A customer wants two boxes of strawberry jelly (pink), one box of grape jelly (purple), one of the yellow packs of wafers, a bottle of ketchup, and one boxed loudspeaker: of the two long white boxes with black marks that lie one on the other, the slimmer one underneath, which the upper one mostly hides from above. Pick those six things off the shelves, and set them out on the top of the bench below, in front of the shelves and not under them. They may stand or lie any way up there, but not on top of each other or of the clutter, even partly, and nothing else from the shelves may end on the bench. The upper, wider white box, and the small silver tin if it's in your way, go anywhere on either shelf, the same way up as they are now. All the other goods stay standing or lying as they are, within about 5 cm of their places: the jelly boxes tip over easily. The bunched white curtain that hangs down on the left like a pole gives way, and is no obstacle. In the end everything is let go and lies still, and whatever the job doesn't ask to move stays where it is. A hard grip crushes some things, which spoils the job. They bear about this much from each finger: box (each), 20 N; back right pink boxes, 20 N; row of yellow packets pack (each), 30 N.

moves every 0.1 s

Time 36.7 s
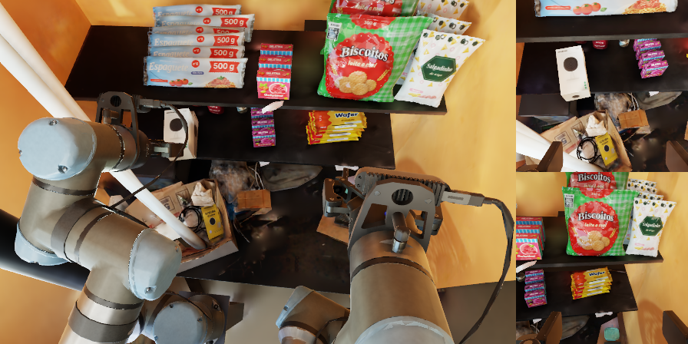C567 R540613295525558578597489477088 L436648329504587548599501490088

L509501506500502500460
L517502512501504499460
L530502521503514497460
L535502524505522495466
L538503526505530494481
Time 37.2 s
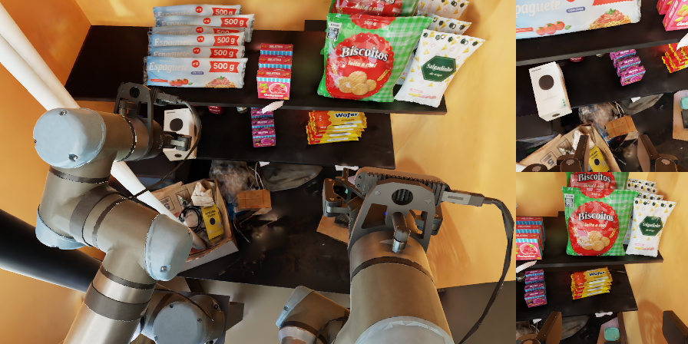C567 R540613295525558578597489477088 L447648336518585550595498470041

L536504526506531493491
L535504527506532493500
L535503527506531493500
L534502529506531494500
L533501530506532493500
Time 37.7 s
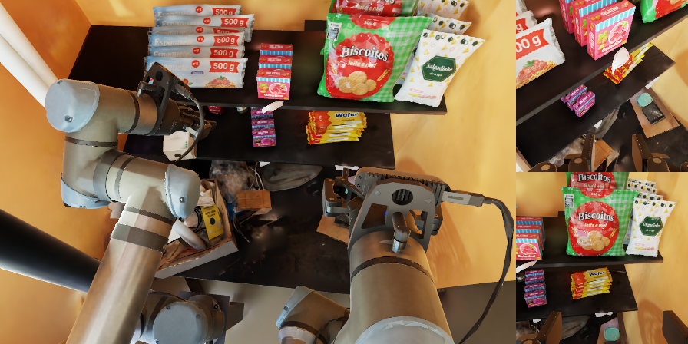C567 R540613295525558578597489477088 L463650348550577539568493427036

L531502532507532493500
L530502532506532493500
L528502534507531493500
L526502534506531493500
L525503539506531493500
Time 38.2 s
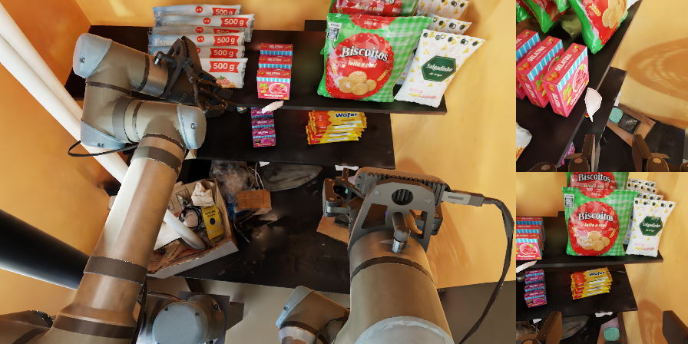C567 R540613295525558578597489477088 L476651361571568518528496404036

L525503544506531494500
L522503547504520496500
L519503546502509498500
L514502537
L510501530
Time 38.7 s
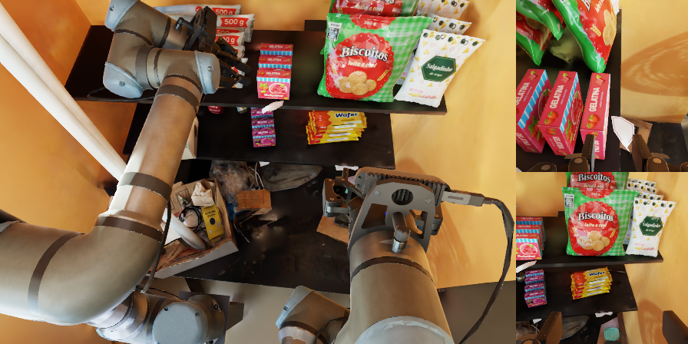C567 R540613295525558578597489477088 L486652382578563500500500400036

L505500515
L502501506
hold
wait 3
L506505503
L512511505
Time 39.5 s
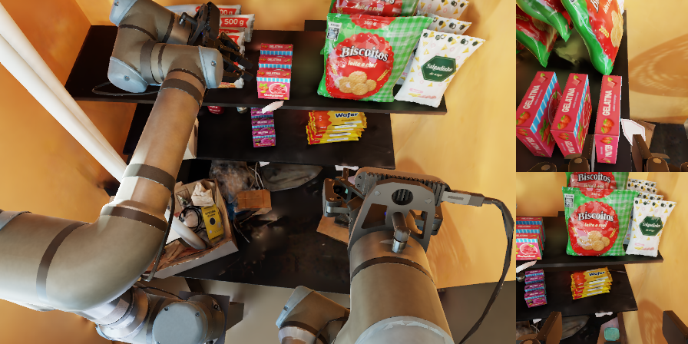C567 R540613295525558578597489477088 L488653385578563500500500400036

L518516504
L518516502
L516513501
L513511501
L507507500500501500488
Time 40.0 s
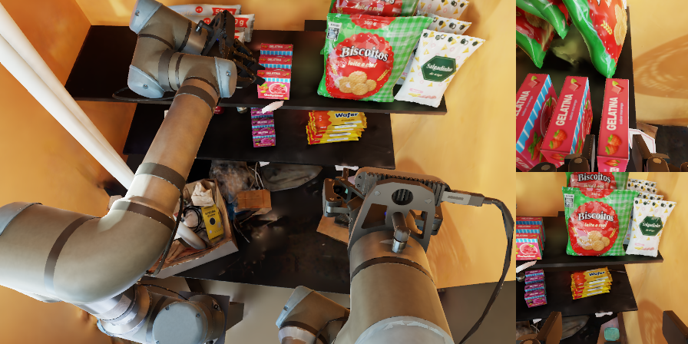C567 R540613295525558578597489477088 L495659386578563500500500400036

L503504500500501500488
L501502500500501500489
L501501501
hold
hold
L501494500
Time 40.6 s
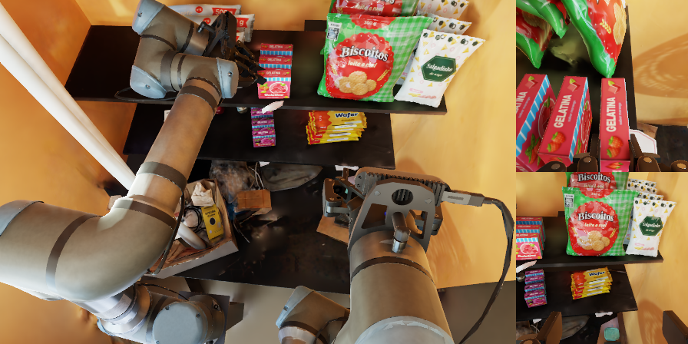C567 R540613295525558578597489477088 L496659386578563499499500400025

L501488500
L500482500
L500481500
L500486499
L500493499
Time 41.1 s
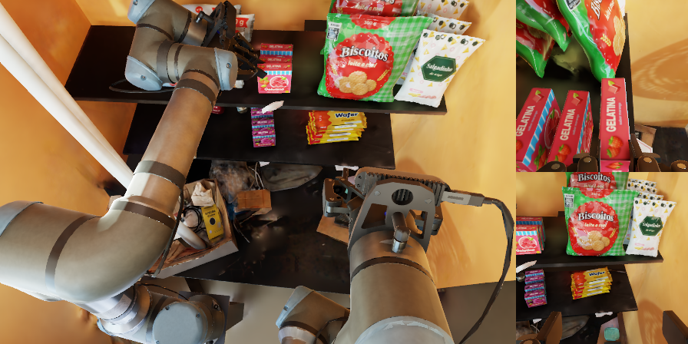C567 R540613295525558578597489477088 L496653386578563499499500400025

hold
hold
hold
L502498487
L505496475
L509493453
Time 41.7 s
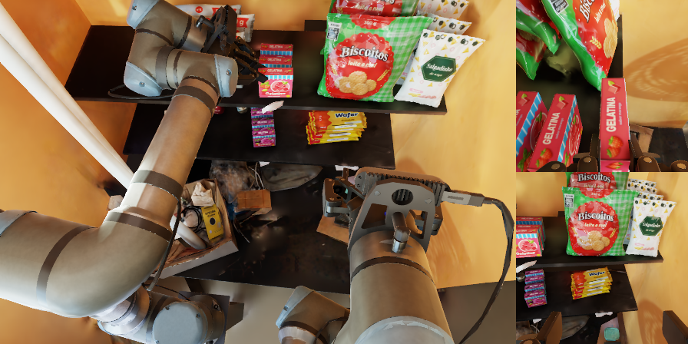C567 R540613295525558578597489477088 L496653382578563499499500400025

L512491441
L516501432
L519512434
L520532442
L521544450
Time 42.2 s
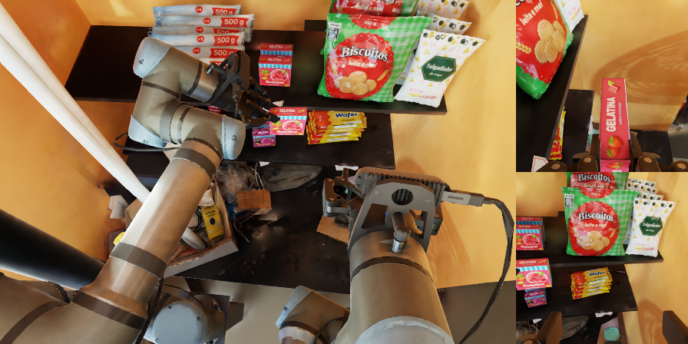C567 R540613295525558578597489477088 L504658351578563499499500400025

L520557463500502500500
L520561469500503500500
L519565474500505500500
L520566474499506500500
L519566475499508500500
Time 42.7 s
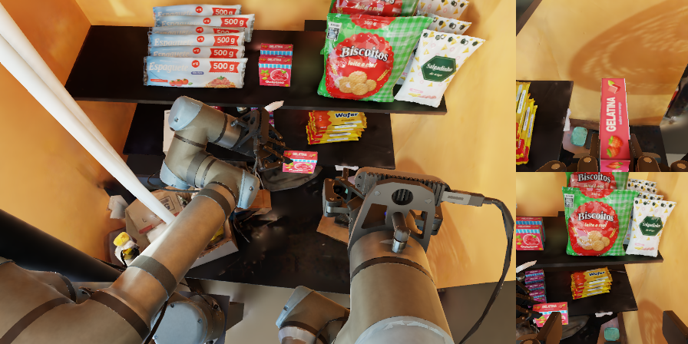C567 R540613295525558578597489477088 L513687337577563494492500400025

L519566475500508500500
L519566474500508500500
L520566474500507500500
L520566474500507500500
L520566474500507500500
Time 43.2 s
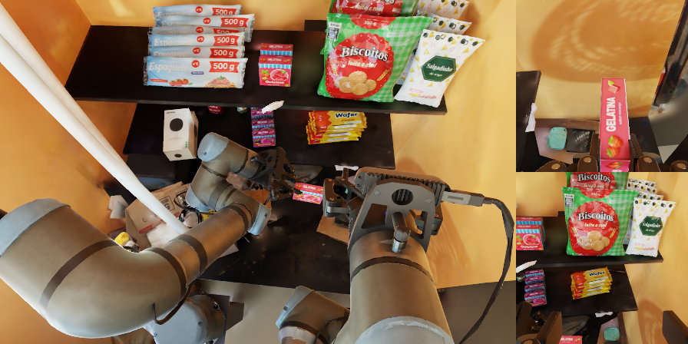C567 R540613295525558578597489477088 L521714326576563485481500402025

L519567474500508500500
L519567474500508500500
L519566474500508500500
L519566474499507500500
L519566474499507500500
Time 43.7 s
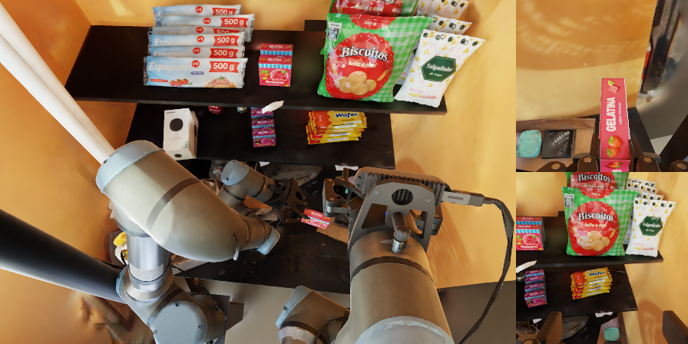C567 R540613295525558578597489477088 L530747313574563475469500405025

L519567474500507500500
L519566474500507500500
L518567474500507500500
L518567474500507500500
L517567473500507500500
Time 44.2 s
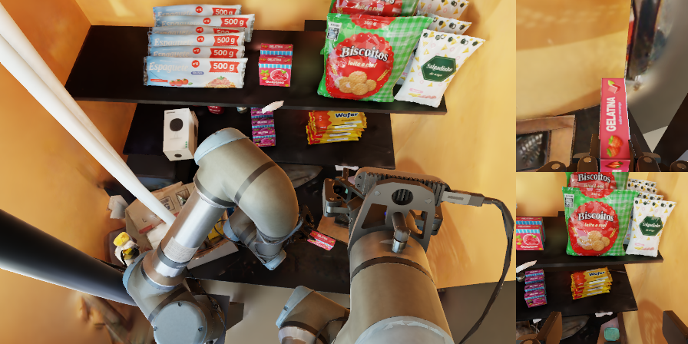C567 R540613295525558578597489477088 L538778301571563467458500409025

L516567473500507500500
L515567473500507500500
L515567473500506500500
L515567473500506500500
L513568473500504500500
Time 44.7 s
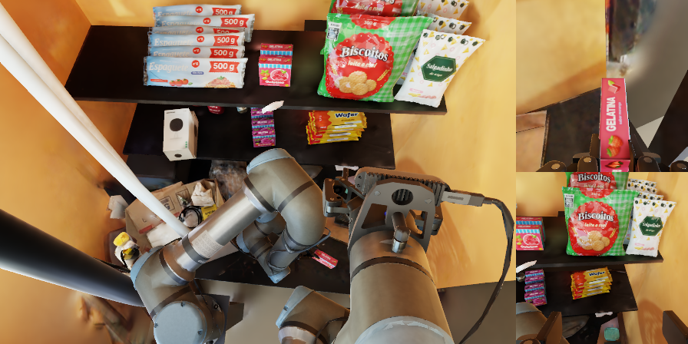C567 R540613295525558578597489477088 L545805289567563461450500413025

L512568473500503500500
L509568476
L508568480
L504560488
L502551492
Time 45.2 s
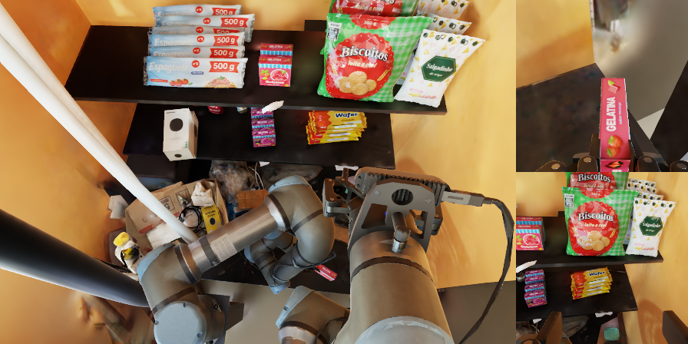C567 R540613295525558578597489477088 L549838279566563459448500415025

L500536497
L500528498
L500518500
L499515500
L499508500
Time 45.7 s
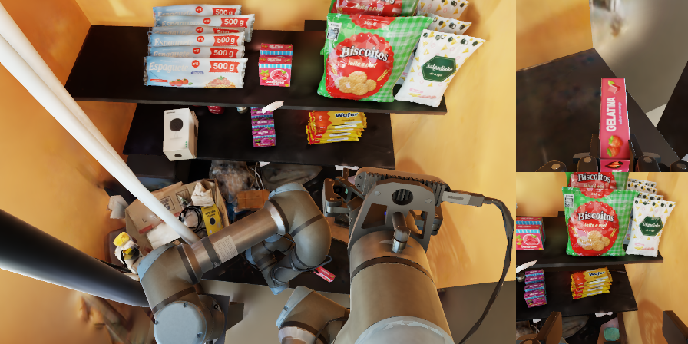C567 R540613295525558578597489477088 L549848279566563459448500415025

L499504499
hold
hold
L499501500500500500512
L499502500500500500512
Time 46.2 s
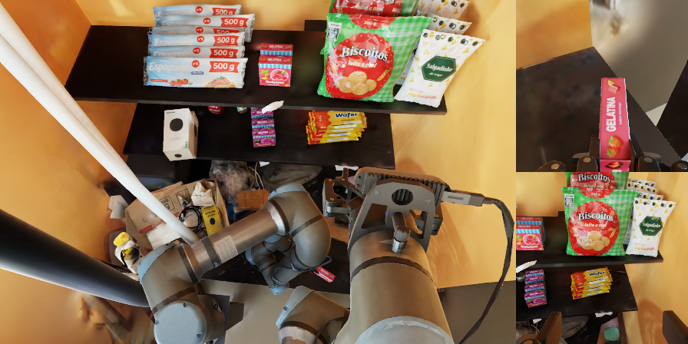C567 R540613295525558578597489477088 L549849279566563459448500415025

L496492502500500500511
L494482504
L491461510
L490449514
L493436521
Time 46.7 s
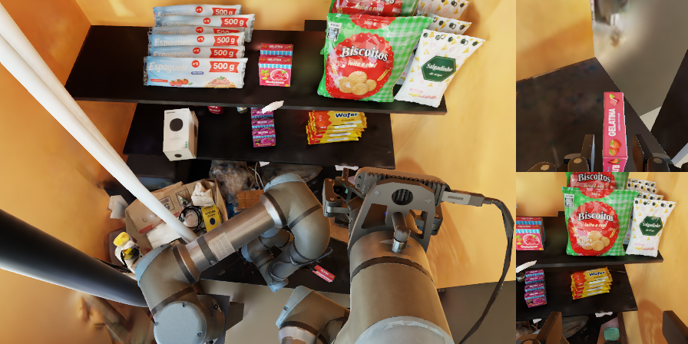C567 R540613295525558578597489477088 L546835282566563459448500415037

L498433525500499500500
L504431529500497500500
L506432530500496500500
L506432530501495500500
L505432531501495501500
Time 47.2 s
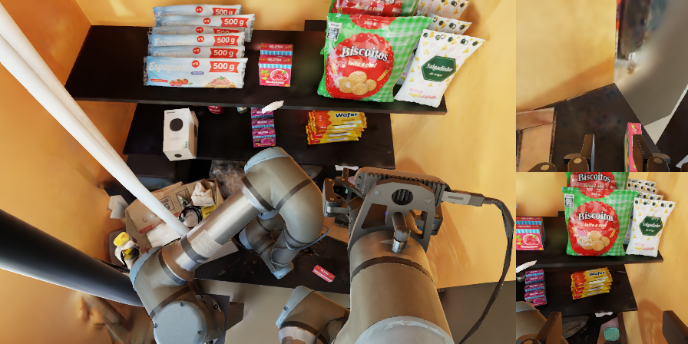C567 R540613295525558578597489477088 L547807294568563462451499413037

L502432530500494501500
L500432531500494501500
L495432530500493500500
L492433530501494500500
L487433529500494500500
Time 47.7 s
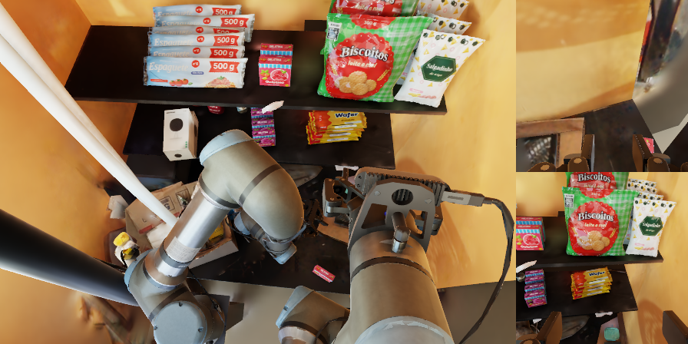C567 R540613295525558578597489477088 L546773308570564469461499408037

L484433529500494500500
L479434528500493500500
L476435527500493500500
L472437526500494500500
L470437525500494500500
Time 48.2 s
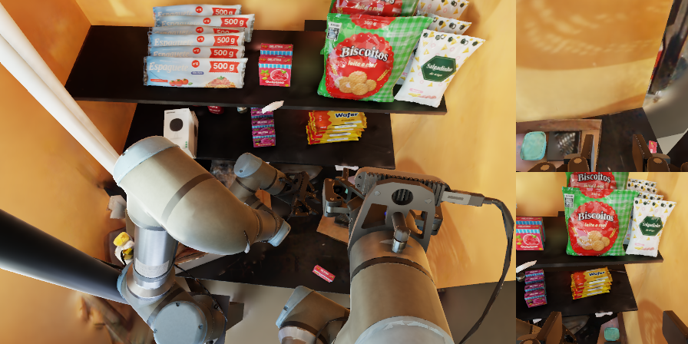C567 R540613295525558578597489477088 L536744321573565477470499404037

L468438525501494500500
L468437525501493499500
L467438526501493499500
L467438525500493499500
L467438525500493500500
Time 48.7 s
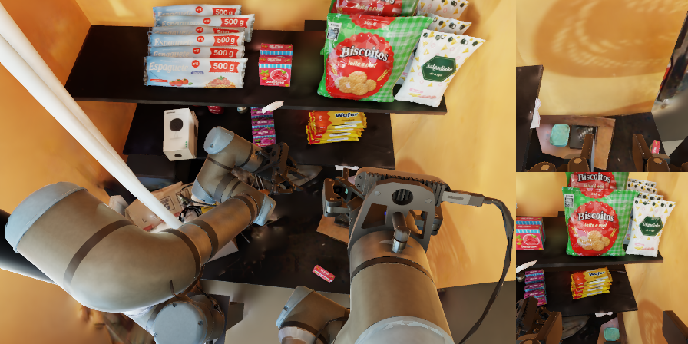C567 R540613295525558578597489477088 L521716333575564485481499402037

L468438525500493500500
L467438525501493499500
L467438525501494499500
L467438525500494499500
L467437525500493499500
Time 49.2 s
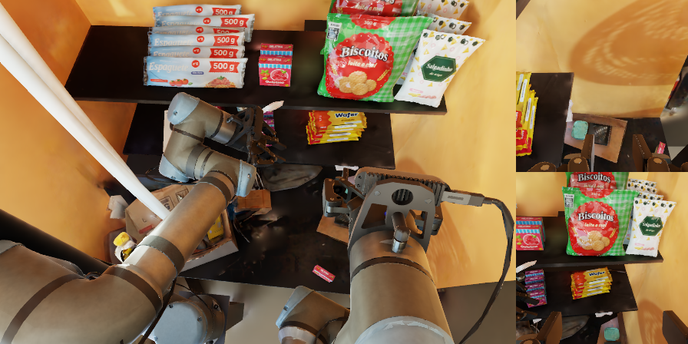C567 R540613295525558578597489477088 L506688345577564493491499400037

L467438526500493499500
L467439527501494499500
L469443534500496500500
L471446539
L475455550500499500500
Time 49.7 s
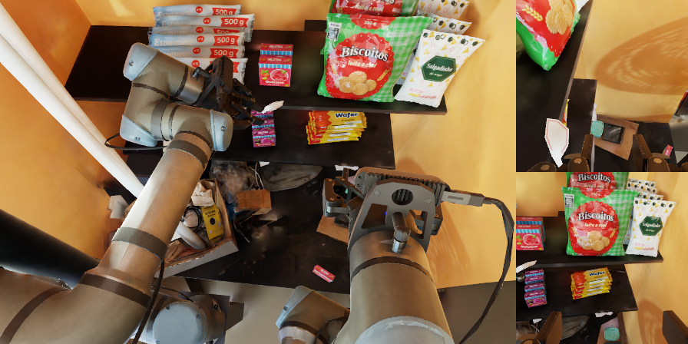C567 R540613295525558578597489477088 L493662360577563499499499400037

L479462557
L484474565
L489481567
L494492560
L497497550
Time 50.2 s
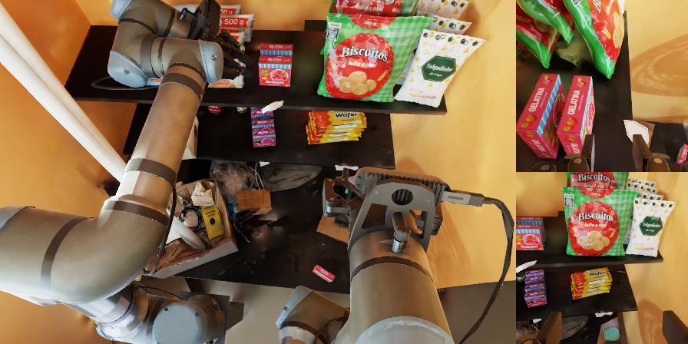C567 R540613295525558578597489477088 L487652388578563499499500400037

L499501536
L499501528
L499500514
L499500506
hold
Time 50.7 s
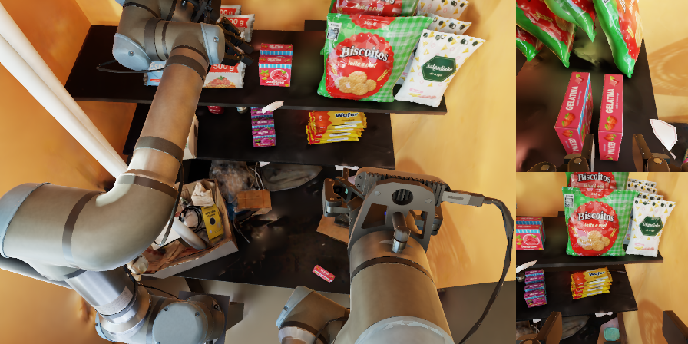C567 R540613295525558578597489477088 L487652397577563499499500400037

hold
L507506500
L514512500
L520517500
L519516500
L516514501
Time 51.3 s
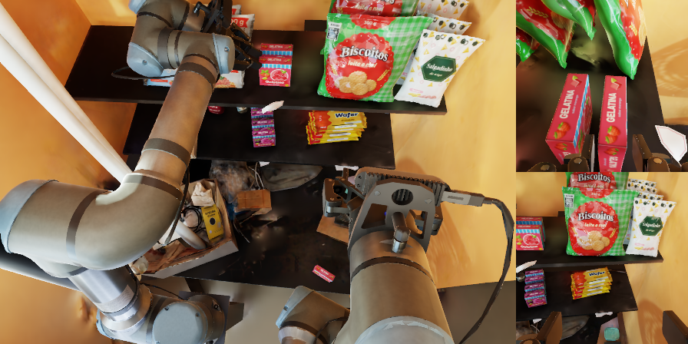C567 R540613295525558578597489477088 L494657397578563499499500400037

L514512500
L508508500500499500488
L505504500500499500488
L502501500500500500489
hold
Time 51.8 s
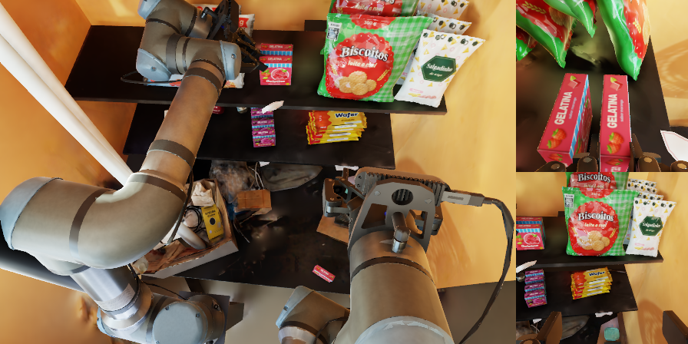C567 R540613295525558578597489477088 L497660398578563500500500400025

hold
hold
L501493500
L501487500
L500482500
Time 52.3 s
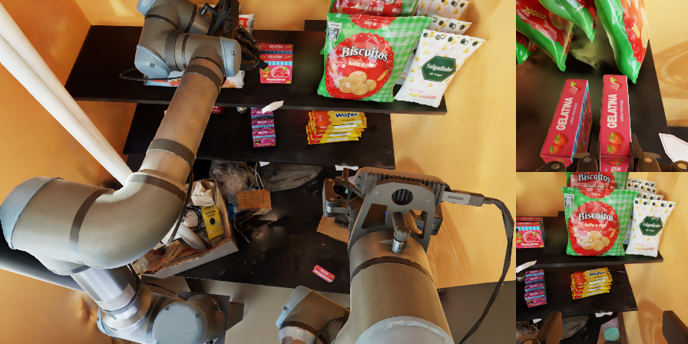C567 R540613295525558578597489477088 L497657398578563499499500400025

L500481499
L500487499
L500493499
hold
hold
L501497486
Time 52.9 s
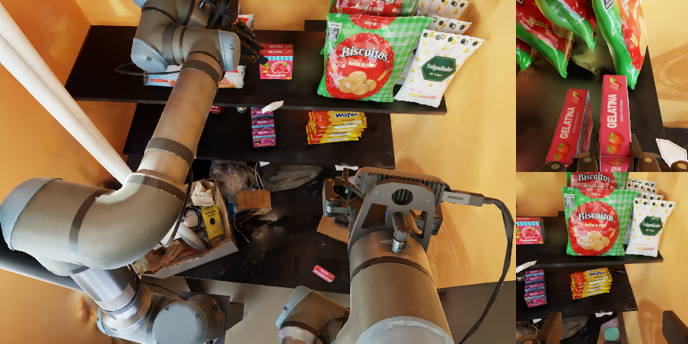C567 R540613295525558578597489477088 L497654397578563499499500400025

L502496472
L504495448
L506494435
L507494425
L507494425
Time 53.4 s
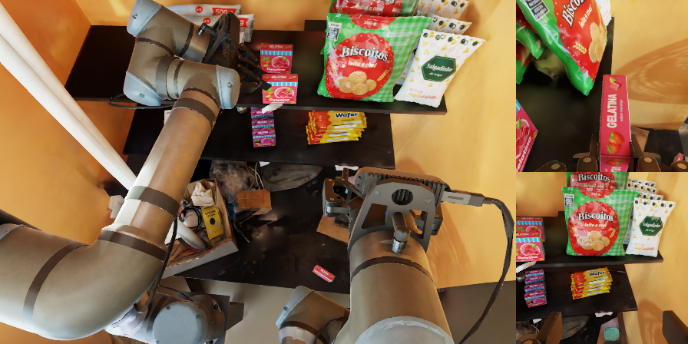C567 R540613295525558578597489477088 L499651371578563499499500400025

L509508428
L513520431501499500500
L517545451501497500500
L519558469501496500500
L520571490500495500500
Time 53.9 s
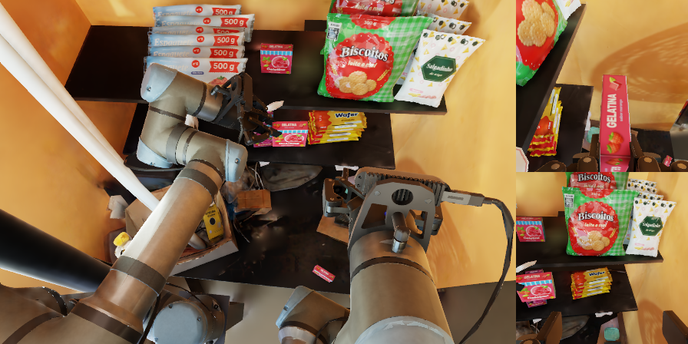C567 R540613295525558578597489477088 L505668348578563503503501400025

L520572498500495500500
L520575504500494500500
L519575504500494501500
L519575504500495501500
L519575504500495500500
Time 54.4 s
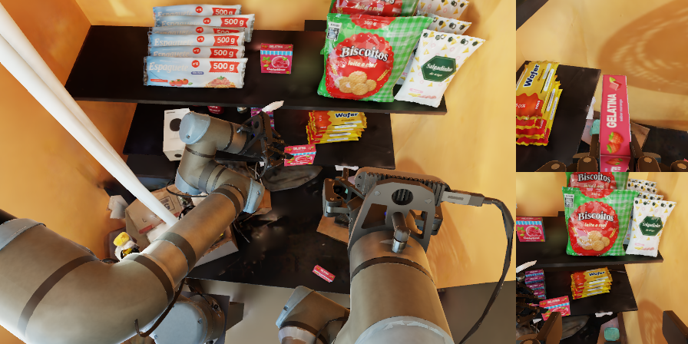C567 R540613295525558578597489477088 L514701349577563510511501401025

L519575504500495500500
L519575504500495500500
L519575504500496501500
L520576504500496500500
L519575504500496500500
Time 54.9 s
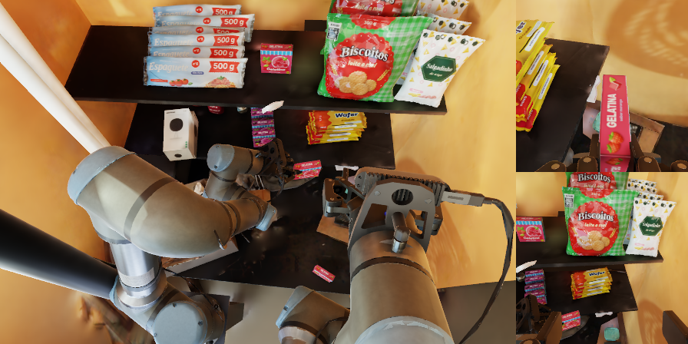C567 R540613295525558578597489477088 L523736351576563515518502402025

L519575504500496500500
L519574504500496500500
L520575504499496500500
L519575504499497500500
L518575504499497500500
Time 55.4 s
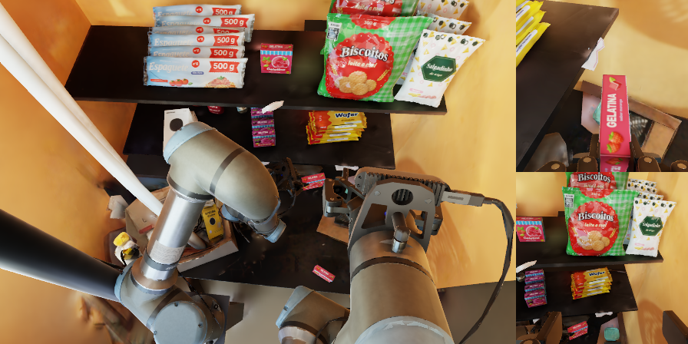C567 R540613295525558578597489477088 L532770352575563519524501403025

L517576504
L517576504500497500500
L517576504
L516575503499498500500
L515576503
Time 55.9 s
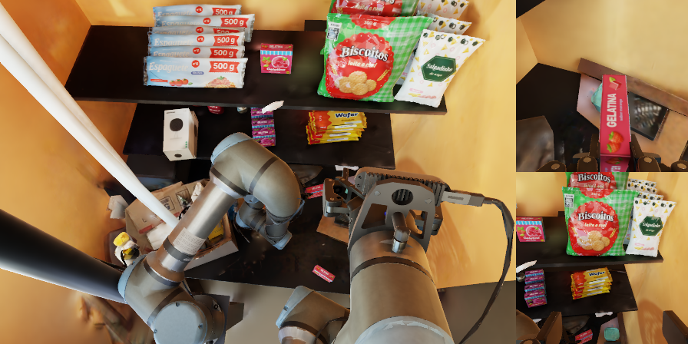C567 R540613295525558578597489477088 L540804354575563521527500404025

L514576503499498500500
L512576503
L510576502
L506566501
L503557500
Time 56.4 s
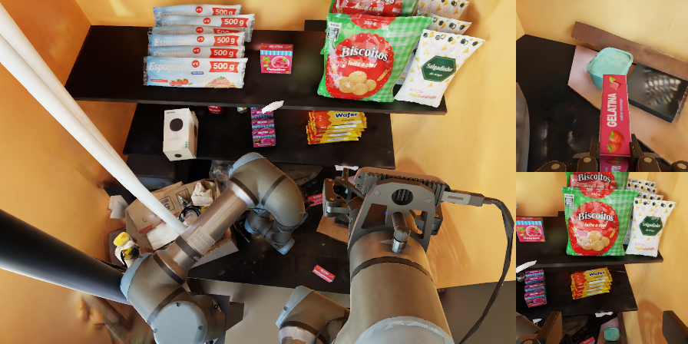C567 R540613295525558578597489477088 L545837355575563522528500404025

L501541500
L500532500
L499521499
L499516499
L499509499
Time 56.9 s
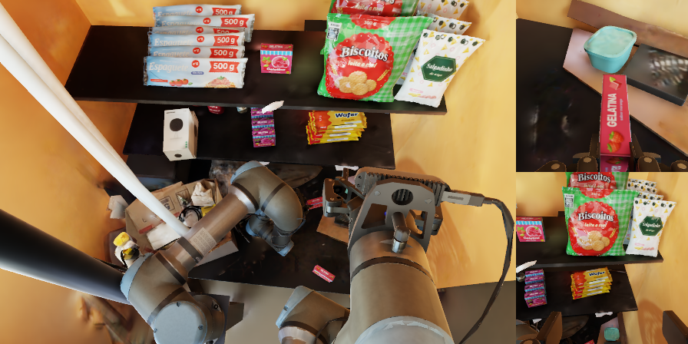C567 R540613295525558578597489477088 L545849355575563522528500404025

L499504500
hold
hold
hold
L500502500500500500511
L500502500500500500511
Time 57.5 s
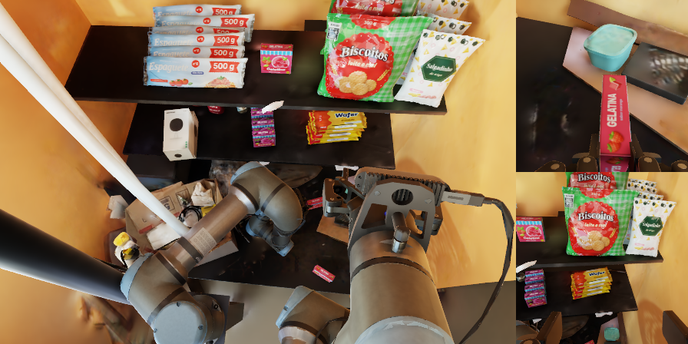C567 R540613295525558578597489477088 L545849355575563522528500404031

L496491499500500500511
L492480497
L483459498
L477446499500500501500
L470439501500499512500
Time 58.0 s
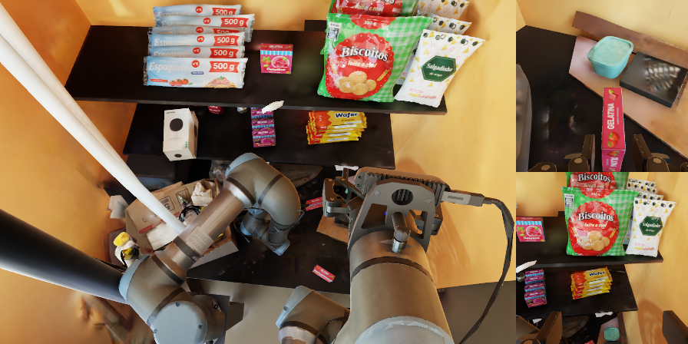C567 R540613295525558578597489477088 L538835354573565522529500404036

L469442502500497522500
L467447504499496530500
L467450505499496531500
L464445506499498528500
L461439506499500525500
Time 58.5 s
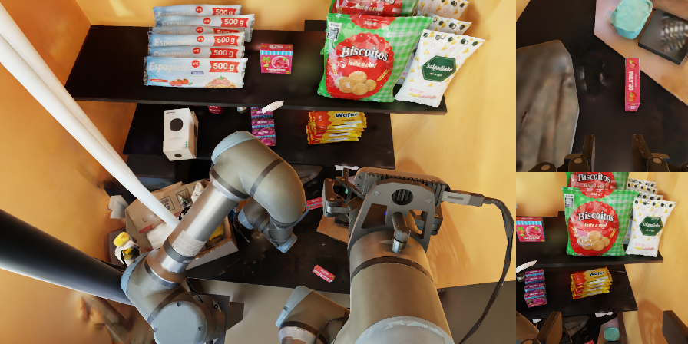C567 R540613295525558578597489477088 L524814356540589524531512406036

L458435506499502515500
L458435507499504507500
L458435507499507493500
L460434507498510484500
L464440507498511475500
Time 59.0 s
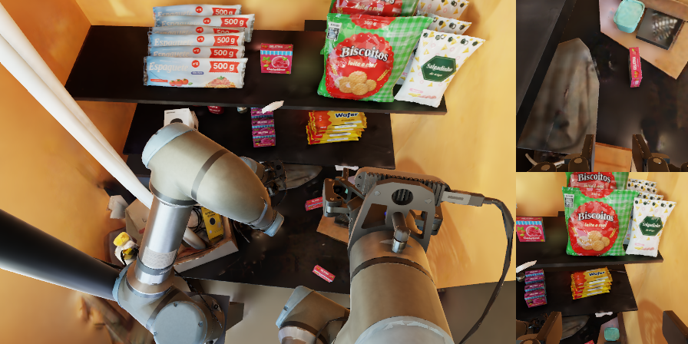C567 R540613295525558578597489477088 L503781359541589518521509403036

L468446507498512472500
L471452510499512470500
L471452514499511469500
L468451525499507478500
L463450533499504488500
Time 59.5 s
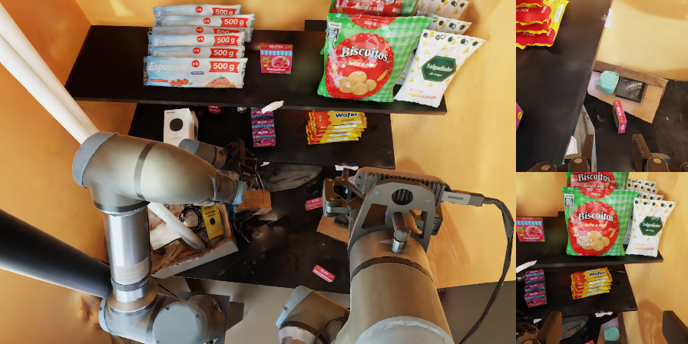C567 R540613295525558578597489477088 L489759366576565505507500400036

L464455548500502497500
L467463557
L478479557
L485489551
L493500538
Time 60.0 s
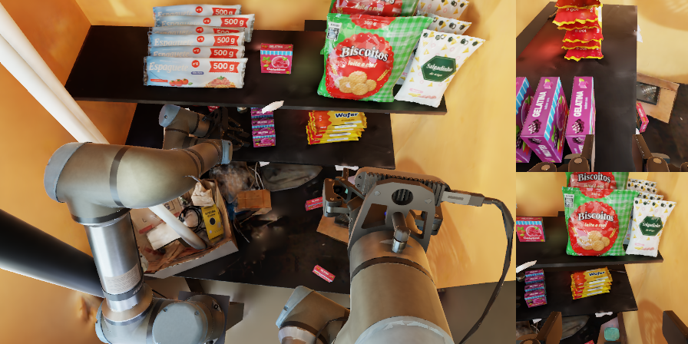C567 R540613295525558578597489477088 L478747390577563504506500400036

L495501530
L498502515
L499500507
hold
hold
L506506504501499500500
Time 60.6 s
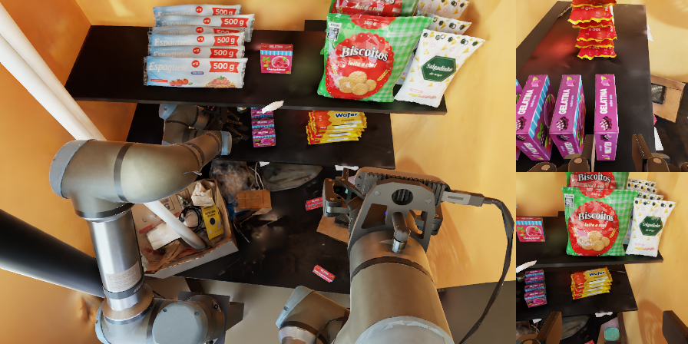C567 R540613295525558578597489477088 L477747395577563504506499400036

L513513507
L519517506
L520517504
L517514502
L515512502
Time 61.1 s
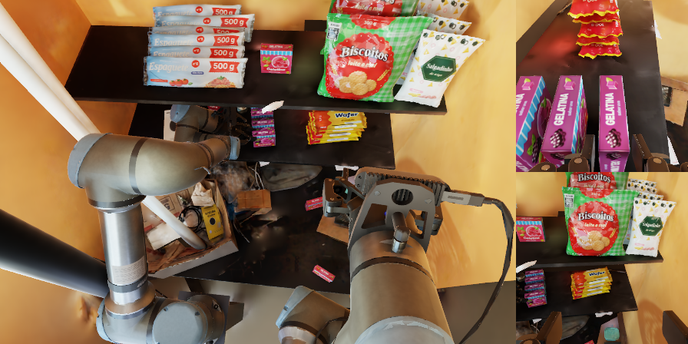C567 R540613295525558578597489477088 L484754397577563505507500400036

L509506501500499500487
L505503501500499500487
L501501500500500500488
L502502500
L502501500
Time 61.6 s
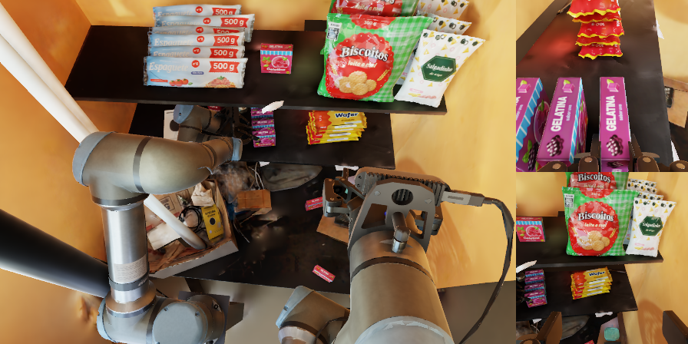C567 R540613295525558578597489477088 L486755397577563506507500400024

hold
L500495500
L500490500
L500484500
L500482500
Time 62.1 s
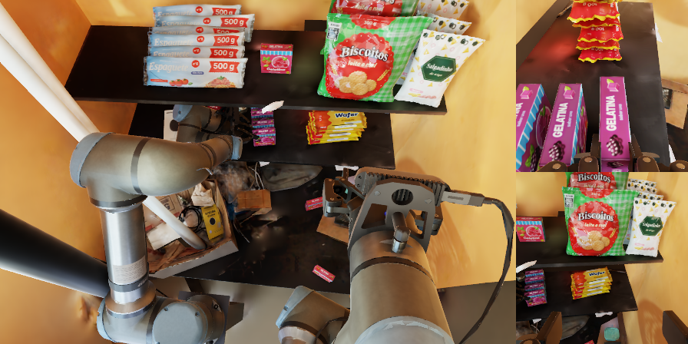C567 R540613295525558578597489477088 L486753397577563505507500400024

L500488500
L500494500
hold
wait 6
L505499488
L510499477
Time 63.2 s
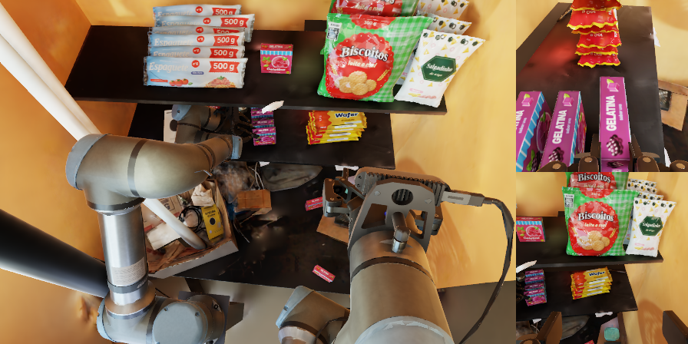C567 R540613295525558578597489477088 L487750395577563506507500400024

L519497456
L523496445
L529500435
L531505437
L536516440500496501500
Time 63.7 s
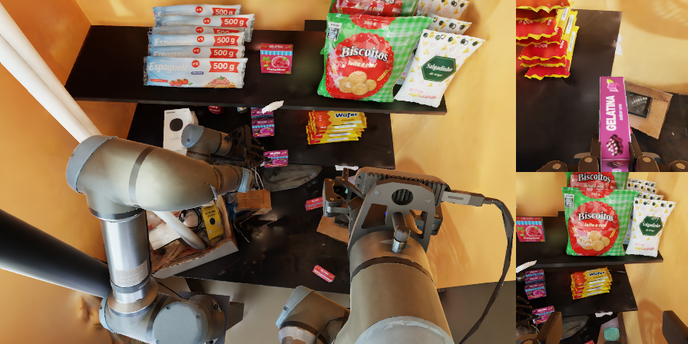C567 R540613295525558578597489477088 L499750369577563506507501400024

L538524445500492502500
L540537454500488503500
L540544460499486504500
L540552468499485503500
L540555472499485503500
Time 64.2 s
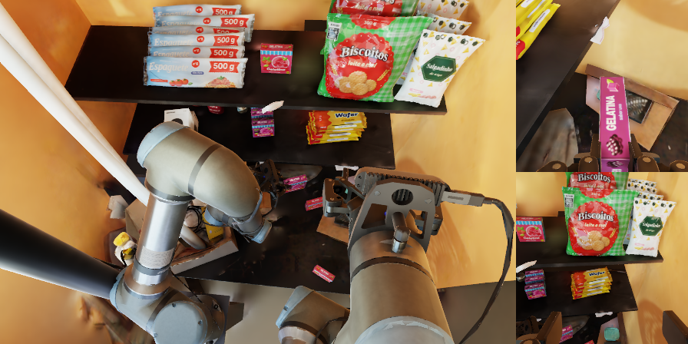C567 R540613295525558578597489477088 L517768349571567521527501404024

L537559476500486502500
L536559476500487501500
L532562478500487500500
L531564479500487499500
L525567482500488498500
